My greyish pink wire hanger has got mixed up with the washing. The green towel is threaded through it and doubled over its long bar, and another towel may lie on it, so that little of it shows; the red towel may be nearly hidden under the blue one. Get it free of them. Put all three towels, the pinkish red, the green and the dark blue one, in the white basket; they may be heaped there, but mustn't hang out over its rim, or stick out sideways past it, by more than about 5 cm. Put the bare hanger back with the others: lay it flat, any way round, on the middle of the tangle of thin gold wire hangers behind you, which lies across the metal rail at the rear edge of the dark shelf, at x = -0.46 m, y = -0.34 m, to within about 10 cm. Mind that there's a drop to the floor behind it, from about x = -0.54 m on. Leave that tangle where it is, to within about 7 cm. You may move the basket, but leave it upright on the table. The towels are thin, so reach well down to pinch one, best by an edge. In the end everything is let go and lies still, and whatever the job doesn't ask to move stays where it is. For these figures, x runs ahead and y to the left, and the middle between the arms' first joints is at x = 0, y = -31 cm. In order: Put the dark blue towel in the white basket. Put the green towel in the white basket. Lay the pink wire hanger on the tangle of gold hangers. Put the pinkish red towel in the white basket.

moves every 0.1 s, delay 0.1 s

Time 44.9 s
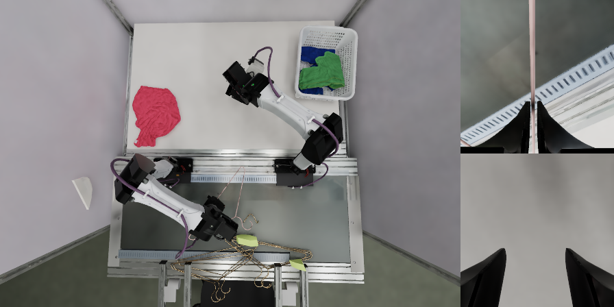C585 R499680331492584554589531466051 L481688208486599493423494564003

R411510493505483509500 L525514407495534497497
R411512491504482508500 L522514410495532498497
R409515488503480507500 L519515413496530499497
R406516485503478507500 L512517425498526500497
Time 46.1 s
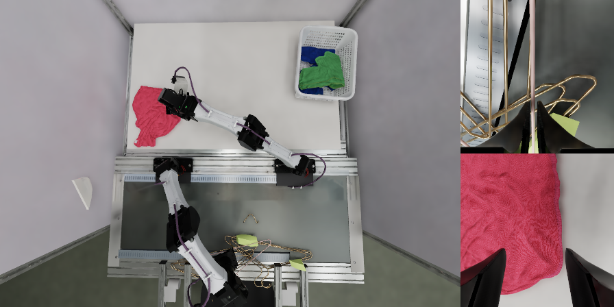C585 R426699322454574549588546514051 L495704152487599495471501596003

R496506492498497499500 L494512502502502503497
R497501493498497500500 L494512502502502503497
R497500493498497500500 L493512502502502503497
R498503492498497500500 L494511502502502503497
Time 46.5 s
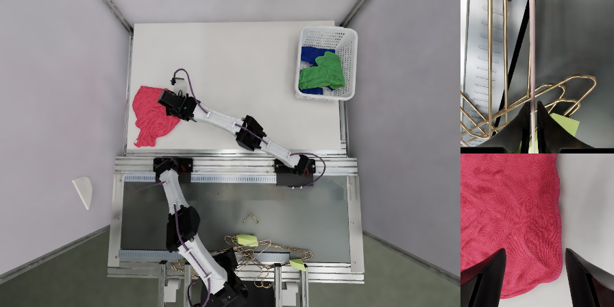C585 R426701322454574549588546514051 L495704152487599495471501596003

R498504492498497500500 L494511502502502503497
R499504493498497499500 L494511502502502503497
R499504494 L494511502502501503497
R500504496 L494511502502501503497
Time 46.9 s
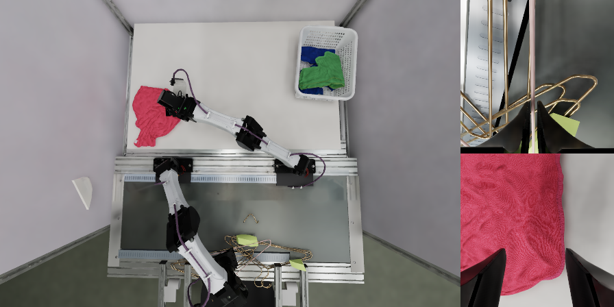C585 R425701321453575547588546515051 L495704152487599495472501596003

R500503499 L494511502502501503497
L494511502502501503497
R500498501 L494511502502501503497
R500497502 L494511502502501503497
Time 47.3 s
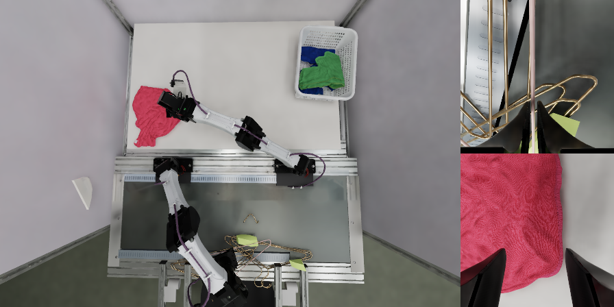C585 R425703320453576546588545516051 L495704152487599495472501596003

R500497502 L494511502502501503497
R500498501 L494511502502501503497
R500497502 L494511502502501502497
R500498502 L494511502502501503497
R500498501 L494511502502501503497
R500498501 L494511502503501503497
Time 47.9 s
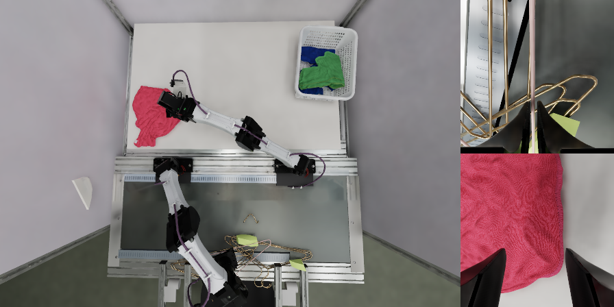C585 R425702320453576546588545516051 L495704152487599495472501596003

L494511502503501503497
L494511502502501503497
L494511502502501503497
L494511502503501503497
L494513502503501503521
L494515502503501503521
R502502505 L494514502502501502519
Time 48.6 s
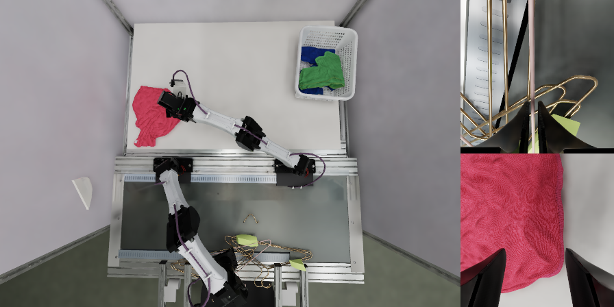C585 R425702320453576546588545516051 L495705152486599496473500596013

R503505509 L497504501
R500500500 L500500500
R500500500
hold
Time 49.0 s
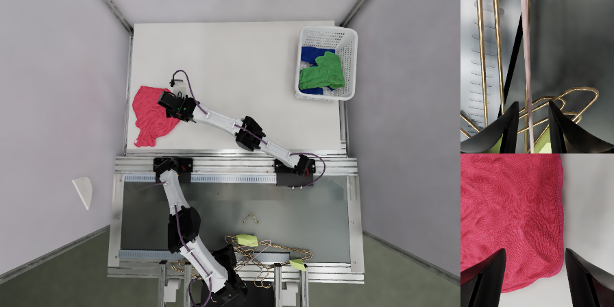C585 R425702320453576546588545516051 L494707152485599497474499596023

R501500502
R501500502
R501500502
R501501502
R501500502
R501500502
R502504506 L500496500
R504507509 L500493500499500499500
R503510508 L500483500497500498500
R503511506 L500473500496500497500
R500507504 L497461502495500496500
